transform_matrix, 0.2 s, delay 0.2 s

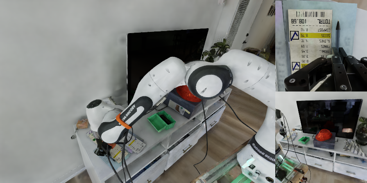R 553 -408 27, -8 12 -99, 90 44 -2, 7. Camera 644 51 731, -42 -74 -53, -89 46 5
matrix: -0.432 0.899 -0.078 0.553 0.891 0.438 0.116 -0.408 0.139 -0.019 -0.990 0.027; gripper: 0.007

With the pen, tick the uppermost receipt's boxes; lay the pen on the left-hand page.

matrix: -0.440 0.895 -0.069 0.563 0.884 0.446 0.141 -0.406 0.157 0.002 -0.988 0.022; gripper: 0.000
